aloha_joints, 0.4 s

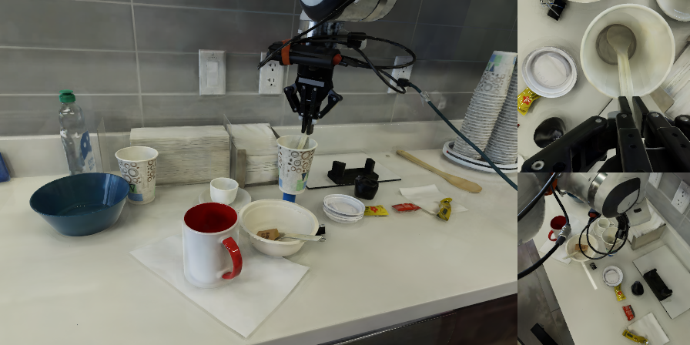R joints -1 24 -3 -93 0 119 71, 674 -49 185, 0 0 -100, 97 26 0, 10. Camera 219 495 407, 67 -60 -44, -64 -76 7
[-0.019, 0.427, -0.059, -1.628, 0.004, 2.072, 1.247, 0.11]

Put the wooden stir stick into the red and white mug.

[0.051, 0.345, -0.074, -1.678, -0.175, 2.108, 1.289, 0.00]
